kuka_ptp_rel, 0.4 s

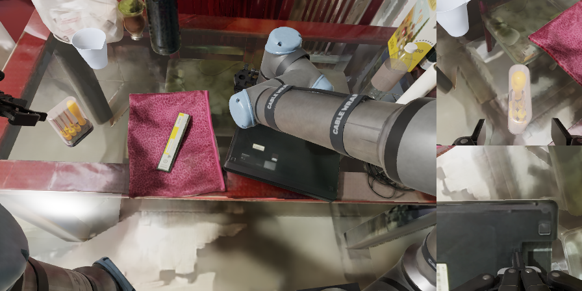R joints -67 -111 -109 -50 90 -45, 561 -211 47, 0 0 -100, 92 -39 0, 0. L joints -49 -90 -122 -51 56 77, 537 393 183, 45 -36 -82, -63 -78 -1, 70. Camera 67 14 762, 50 -10 -86, -11 -99 6

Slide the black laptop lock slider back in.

R: PTP_REL {A1 -0.32, A2 0.86, A3 -0.05, A4 -0.87, A5 0.00, A6 -0.31}
R: GRIP(0.4)
L: GRIP(69.5)
